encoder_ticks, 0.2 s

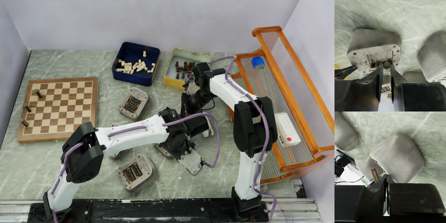R joints 16 115 86 -60 -35 15, 302 -106 85, -14 55 -82, -1 -83 -55, 0. L joints -67 120 102 -63 -2 70, 214 -69 90, 9 -14 -99, -69 70 -17, 13. Camera -171 -6 968, 51 -5 -86, -2 -100 5
2233,3353,3029,1366,1654,2221,0,1291,3408,3208,1331,2027,2850,13

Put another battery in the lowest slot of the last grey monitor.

2229,3376,3015,1392,1714,2213,0,1291,3417,3211,1332,2026,2850,0
